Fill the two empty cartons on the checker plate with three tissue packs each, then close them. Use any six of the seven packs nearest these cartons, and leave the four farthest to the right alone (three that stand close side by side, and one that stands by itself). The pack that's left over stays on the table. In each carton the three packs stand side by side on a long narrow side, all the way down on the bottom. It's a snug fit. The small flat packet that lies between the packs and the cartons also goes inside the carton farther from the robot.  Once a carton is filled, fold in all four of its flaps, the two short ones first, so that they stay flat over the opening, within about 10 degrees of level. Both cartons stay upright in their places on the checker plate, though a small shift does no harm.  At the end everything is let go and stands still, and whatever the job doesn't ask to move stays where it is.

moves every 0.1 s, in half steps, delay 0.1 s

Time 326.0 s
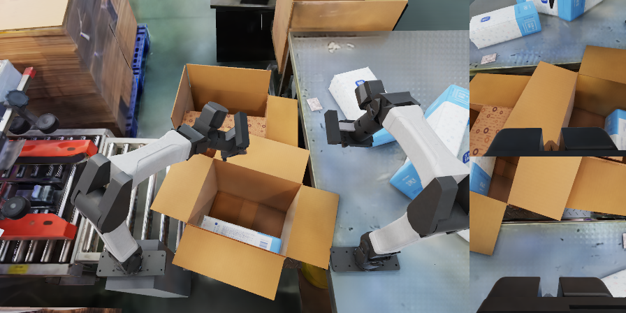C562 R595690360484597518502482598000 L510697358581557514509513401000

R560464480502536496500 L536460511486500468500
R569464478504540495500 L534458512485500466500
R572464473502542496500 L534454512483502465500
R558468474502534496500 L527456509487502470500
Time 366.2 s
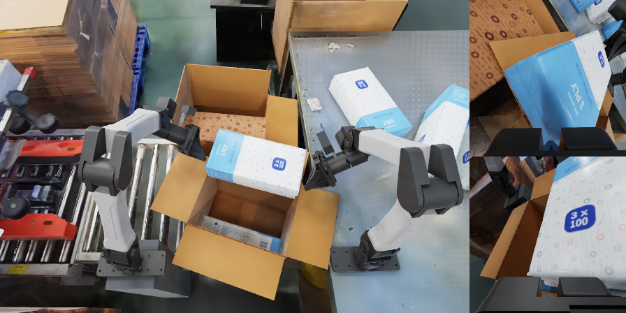C562 R559712332415548479507550586000 L476712361583555492541430442000

hold
L509498528
L516498558
L515500556
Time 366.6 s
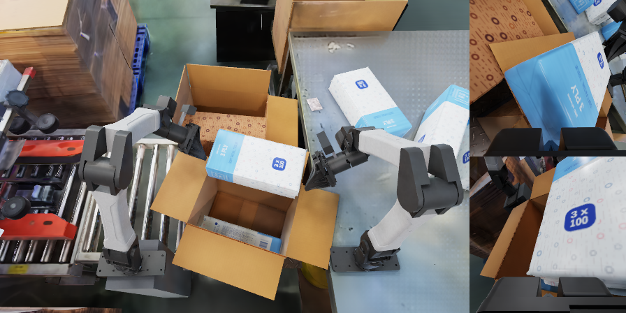C562 R559712332415548479507550586000 L477712363584554492540430442000

L527504545
L535504529
L531504524494500502500
L533506510494500502500
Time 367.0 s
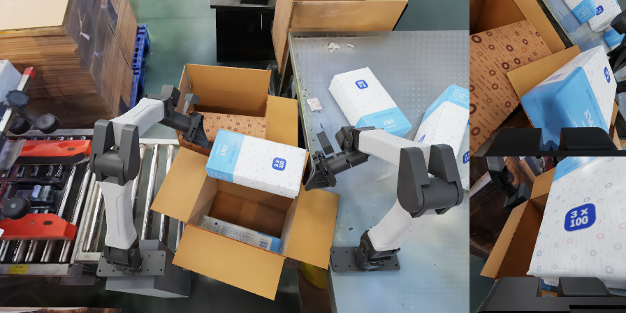C562 R559712332415548479507550586000 L479712374584554494540431439000

L533508497491498502500
L531506491491500502500
L530506490493502500500
L525504493
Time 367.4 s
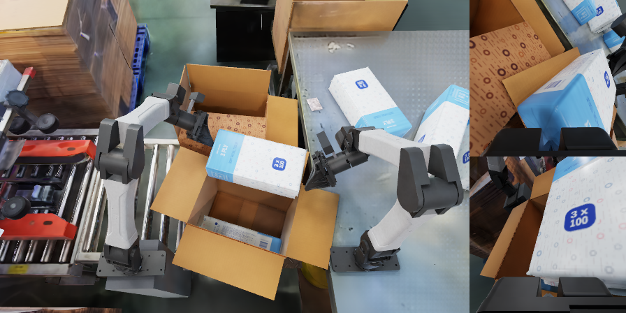C562 R559712332415548479507550586000 L483712374584554493540430441000

L526504491
L524506492
L523506490
L514506492
L507508492
L501508492498500501500
L495510494
L490510493
L487512492
L486512491
L487510490
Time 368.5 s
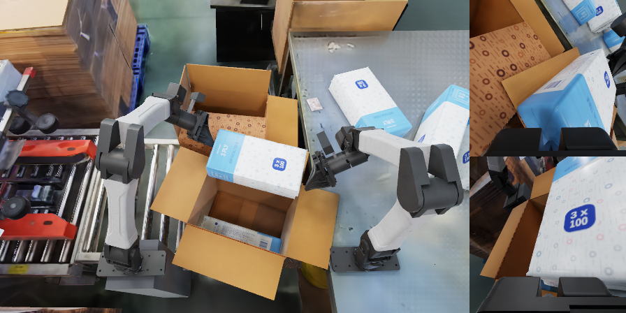C562 R559712332415548479507550586000 L483712374584554492539430440000

L490510490
L493510490
L494510489
L494510489
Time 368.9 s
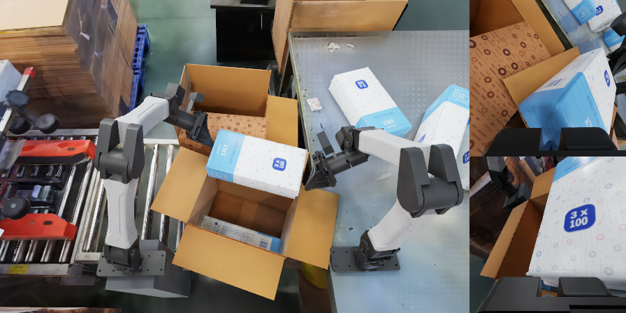C562 R559712332415548479508550586000 L482712374584554492539430440000

L496510491
L496510491
L496508491
L495506494
L498504497
hold
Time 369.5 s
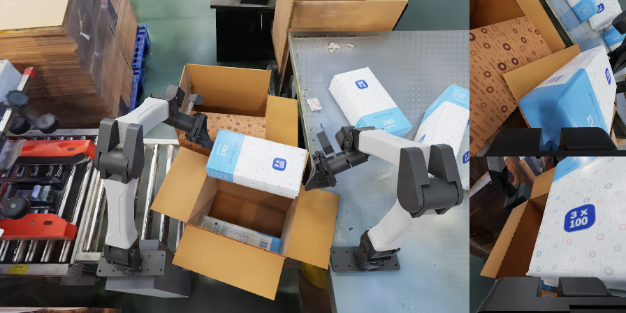C562 R559712332415548479508550586000 L481713373584554491540429442000

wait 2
L516500501
L529500498
L535498493
L537494492500502497500
L535490496
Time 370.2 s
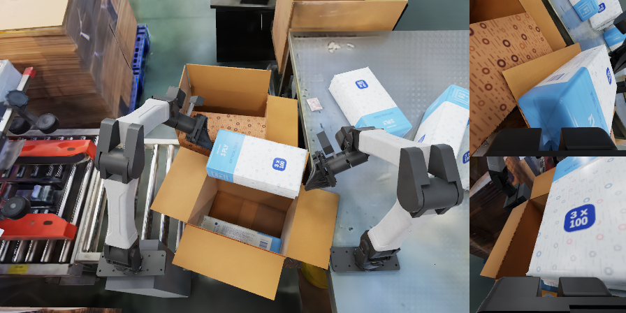C562 R559712332415548479508550586000 L482714371584554490540428444000

L532486499505502496500
L530488500505502496500
L530488500505502496500
L520488503506502498500
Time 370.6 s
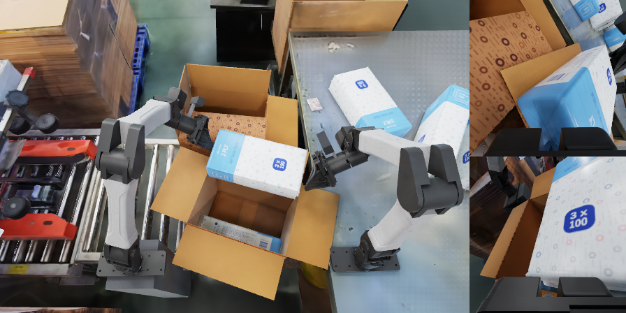C562 R559712332415548479508550586000 L483714371584554490540427444000

L512490503508502497500
L508490507509502498500
L503492508509502498500
L497492510507500500500
L493494510507500500500
L492494509507500500500
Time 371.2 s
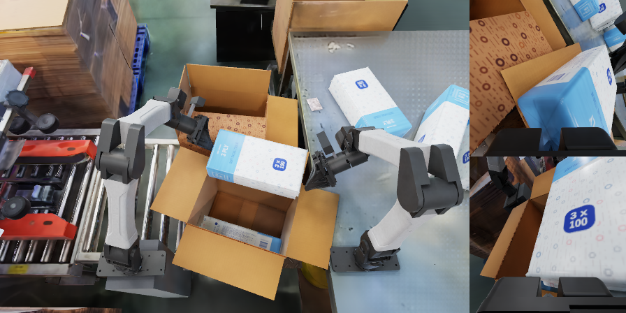C562 R559712332415548479508550586000 L482714372584554491540428444000

L492494509507500500500
L493494508
L496494505
L500492503
